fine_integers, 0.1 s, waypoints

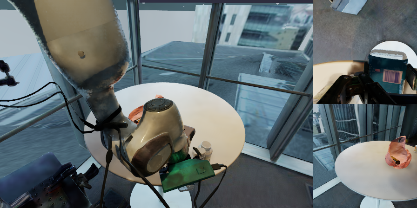R 459 -252 30, 20 -17 -96, -74 62 -26, 58. Camera 163 -391 548, 63 56 -53, 66 -75 -1
45859,-25214,3025,-12753,27198,-3630,5754

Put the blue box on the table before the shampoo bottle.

45651,-25123,2781,-12767,27222,-3618,1731
